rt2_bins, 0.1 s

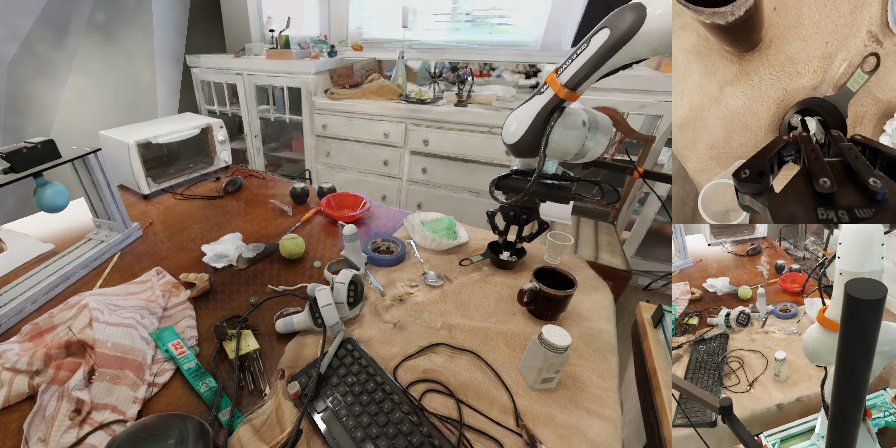R 384 -223 42, -1 27 -96, 100 1 -1, 17. Camera 380 533 506, 46 -72 -52, -85 -53 -1

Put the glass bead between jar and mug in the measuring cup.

0 128 128 128 128 128 128 254
